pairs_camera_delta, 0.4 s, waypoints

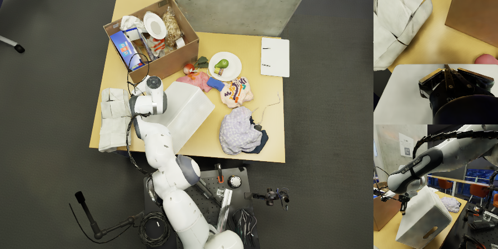R -191 -137 1363, -12 16 98, 61 -76 20, 0. Camera 1428, 0 -25 -97

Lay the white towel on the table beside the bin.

position x=+26 y=+25 z=+25 rotation rx=-7.0 ry=+8.8 rz=-1.6
